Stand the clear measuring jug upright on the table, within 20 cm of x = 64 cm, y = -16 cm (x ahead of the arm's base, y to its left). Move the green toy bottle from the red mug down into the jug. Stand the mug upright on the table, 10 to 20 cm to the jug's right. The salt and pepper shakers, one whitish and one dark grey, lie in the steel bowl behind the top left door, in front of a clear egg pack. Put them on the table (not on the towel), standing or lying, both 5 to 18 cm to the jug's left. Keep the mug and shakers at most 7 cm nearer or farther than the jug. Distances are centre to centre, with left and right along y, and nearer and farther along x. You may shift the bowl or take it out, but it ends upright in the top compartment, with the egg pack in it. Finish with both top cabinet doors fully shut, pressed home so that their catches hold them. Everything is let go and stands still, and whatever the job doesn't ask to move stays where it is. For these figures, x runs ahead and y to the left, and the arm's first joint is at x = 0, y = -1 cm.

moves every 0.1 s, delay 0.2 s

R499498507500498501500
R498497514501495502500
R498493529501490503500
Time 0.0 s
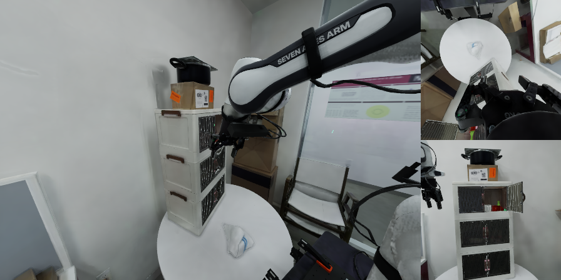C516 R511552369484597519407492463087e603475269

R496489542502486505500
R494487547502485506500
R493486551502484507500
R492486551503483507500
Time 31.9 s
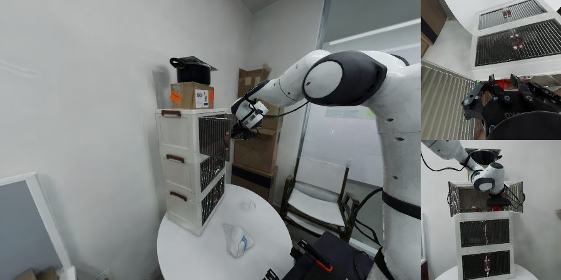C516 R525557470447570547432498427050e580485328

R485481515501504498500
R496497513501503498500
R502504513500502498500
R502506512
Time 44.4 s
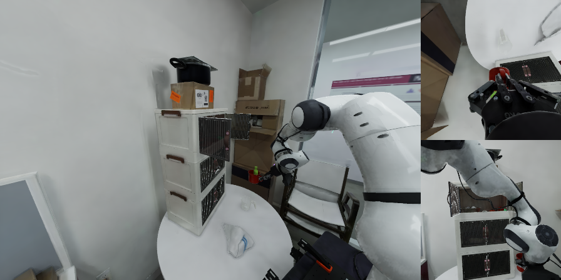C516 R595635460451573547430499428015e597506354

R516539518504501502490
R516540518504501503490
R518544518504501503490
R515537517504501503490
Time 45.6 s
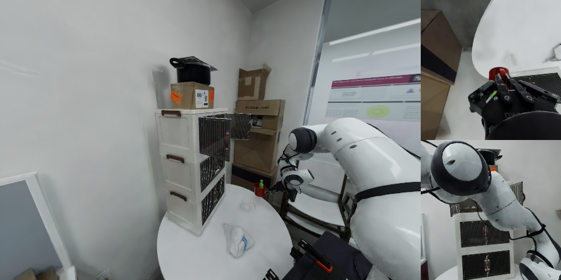C516 R609667460450573547431499428015e606530365

R504549514505501502490
R502547514505502503490
R501535515505502503490
R502530515505502502490
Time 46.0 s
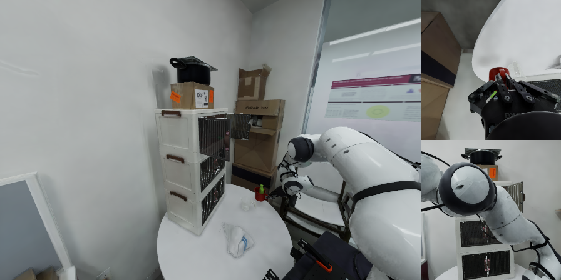C516 R611679460450573546431499427015e607540367

R502525515505502502490
R502522514505502502490
R502521513504502502490
R502520512504502502490
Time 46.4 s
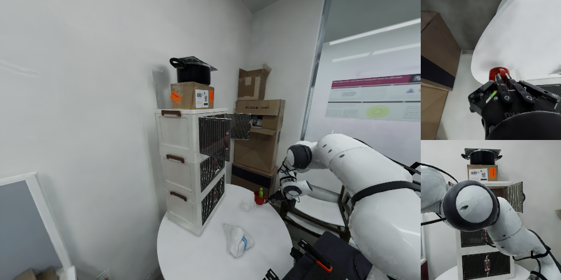C516 R610687461449573546432499427015e608548368

R503518511504502502490
R502517510504503502490
R502516510504503502490
R502516510504503502490
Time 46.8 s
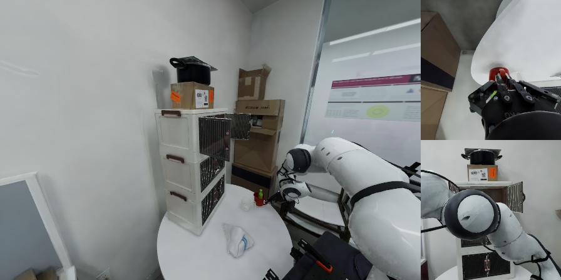C516 R610691462449572546432499427015e608553369

R502514510504503502490
R503512510504503502490
R503509509504503502490
R503507509504503502490
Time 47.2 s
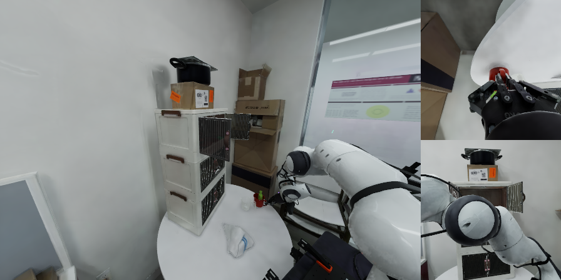C516 R610693462449572547432499427015e609555368

R502506509504503502490
R502506509504503502490
R502506507503502501490
R502506504
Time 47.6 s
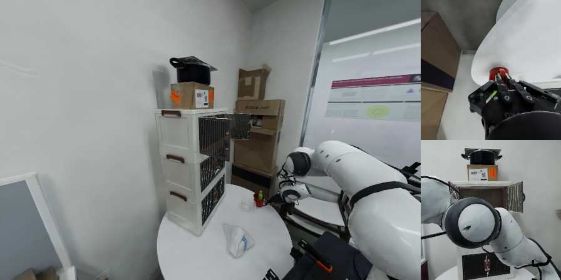C516 R610694463449571548431499427015e609556368

R502504503
R500502501
hold
R499502498
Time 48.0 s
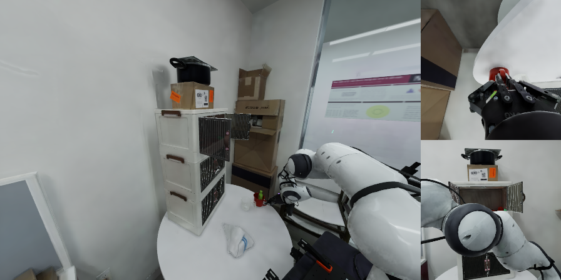C516 R611695464449569551430500428015e611559368

R499502497
R499502497
R499502497
R499502497
R499502497
R499502497
R499502497
R499502497499500500535
R499502497499500500535
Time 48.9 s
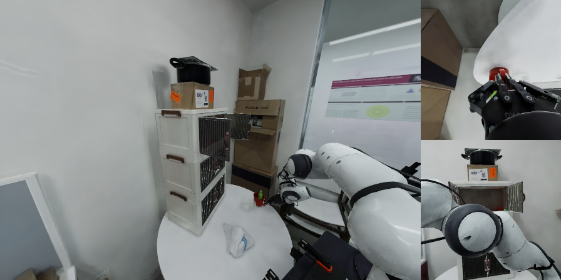C516 R611695465449569551430501429015e611559368

R499501497499500500535
R500499499500500500526
R501496500500500501517
R502495501500500501509
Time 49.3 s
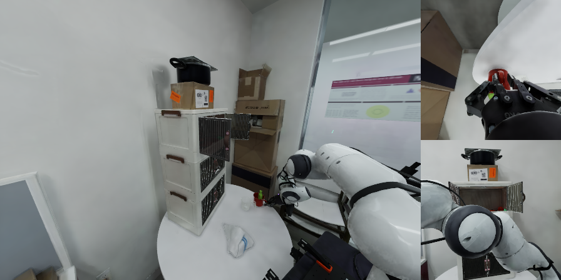C516 R611696464449570550430501428036e610560368

R502495501
R502495501
R502495501
R502496501
R501497500
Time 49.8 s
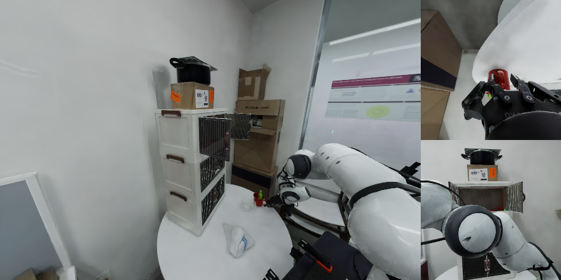C516 R611696464449570550430501428050e610560368

R500498499
R499499498
R500496496
R503493494
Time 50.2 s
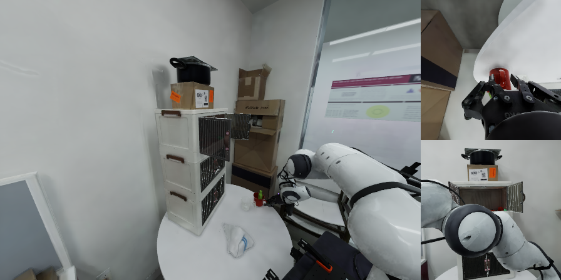C516 R611695465449570550430501429050e610559368

R508482490
R512472486
R509457492499498499512
R505446499499497498512
